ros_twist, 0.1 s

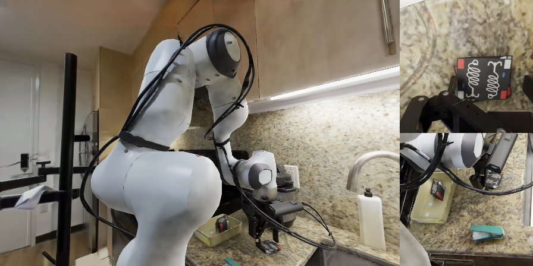R 458 73 17, 0 0 -100, -97 24 0, 78. Camera -100 -287 404, 59 80 6, 81 -59 -4

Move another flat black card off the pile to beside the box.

twist: {linear: {x: -0.003, y: 0.005, z: -0.001}, angular: {x: -0.02, y: 0.00, z: 0.03}}
gripper: {position: 0.079}
